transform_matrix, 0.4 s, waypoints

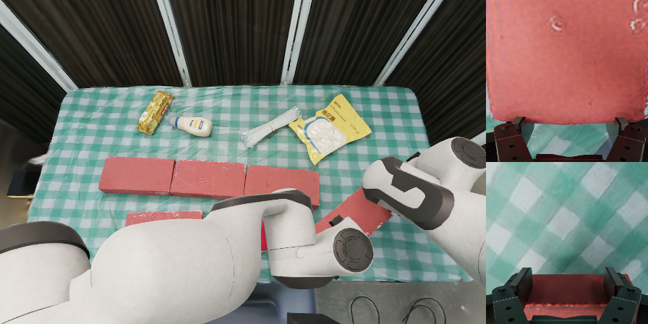R 420 -407 100, -1 6 -100, -79 -61 -3, 59. L 266 -209 87, 5 -3 -100, -78 -63 -2, 59. Camera 210 -32 881, 38 3 -92, 3 -100 -2
right matrix: 0.613 -0.790 -0.007 0.420 -0.789 -0.612 0.055 -0.407 -0.048 -0.028 -0.998 0.100; gripper: 0.059
left matrix: 0.624 -0.780 0.047 0.266 -0.780 -0.625 -0.027 -0.209 0.051 -0.020 -0.999 0.087; gripper: 0.059

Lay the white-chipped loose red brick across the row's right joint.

right matrix: 0.452 -0.891 -0.037 0.427 -0.888 -0.453 0.079 -0.326 -0.087 -0.002 -0.996 0.118
left matrix: 0.453 -0.890 0.040 0.326 -0.887 -0.455 -0.077 -0.128 0.087 -0.001 -0.996 0.119
